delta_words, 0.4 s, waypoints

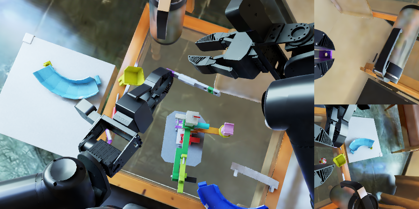R 86 673 236, -64 73 24, 47 14 87, 30. L 21 762 214, 58 24 78, -19 -89 42, 15. Camera 1086, 0 98 19, 100 0 0

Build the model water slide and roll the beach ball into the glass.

R right 0 tipaway 0 open 1 L right 3 up 15 away 18 ccw 6 tipright 5 close 15
